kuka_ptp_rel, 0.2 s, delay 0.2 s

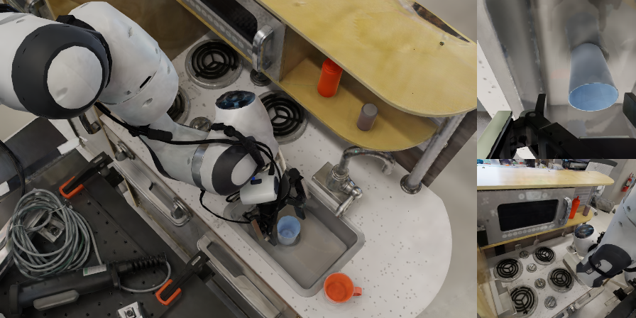R joints 25 71 -30 -104 -1 163 104, 559 -140 2, -2 -47 -88, 100 0 -3, 78. Camera 229 -361 1155, 29 32 -90, 74 -67 0

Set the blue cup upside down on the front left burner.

PTP_REL {A1 -0.02, A2 0.03, A3 0.02, A4 0.05, A5 -0.02, A6 0.09, A7 0.03}
GRIP(78.2)
